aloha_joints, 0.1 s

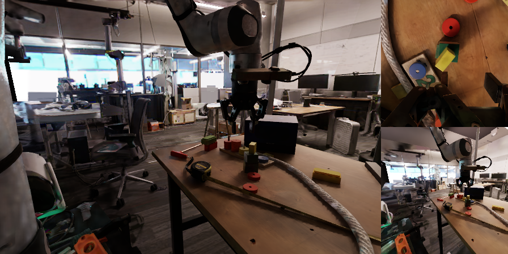R joints 2 9 1 -122 -1 130 -50, 558 33 129, -1 -3 -100, -81 58 0, 47. Camera 65 -296 269, 64 74 -22, 76 -65 -2
[0.043, 0.155, 0.023, -2.133, -0.024, 2.277, -0.875, 0.58]

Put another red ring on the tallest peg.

[-0.006, 0.000, -0.030, -2.364, 0.016, 2.373, -0.789, 0.59]
